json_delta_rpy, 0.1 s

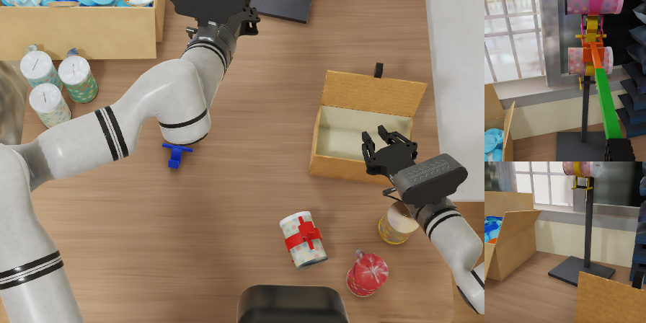R 426 -168 237, 83 35 -44, 38 -92 0, 23. L 566 64 413, 78 -18 -60, -23 -97 -1, 23. Camera -6 51 1324, 34 0 -94, 1 -100 0

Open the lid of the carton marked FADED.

{"right": {"grip": 0.35}, "left": {"position": {"x": -1.4, "y": -0.4, "z": -1.1}, "grip": 0.00}}
